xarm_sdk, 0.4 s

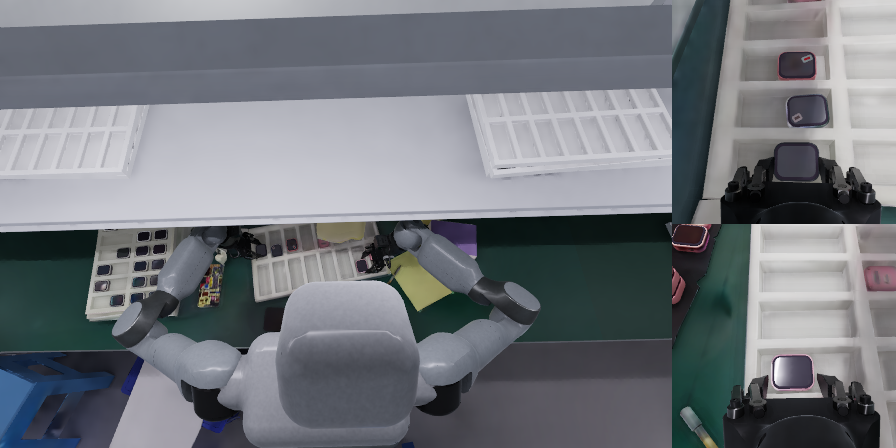R 391 -125 24, -7 41 -91, 98 19 0, 58. L 463 273 19, 8 -40 -91, -98 -18 -1, 50. Camera 6 -33 1343, 39 1 -92, -2 -100 -2
right.set_servo_cartesian([391.4, -125.4, 24.0, 179.7, -24.8, 100.9])
right.set_gripper_position(555)
left.set_servo_cartesian([463.2, 273.2, 18.6, -179.5, -23.9, -79.8])
left.set_gripper_position(474)

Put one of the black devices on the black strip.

right.set_servo_cartesian([390.7, -128.5, 36.9, 179.7, -24.9, 100.9])
right.set_gripper_position(551)
left.set_servo_cartesian([461.4, 273.4, 32.0, -180.1, -23.8, -79.5])
left.set_gripper_position(359)
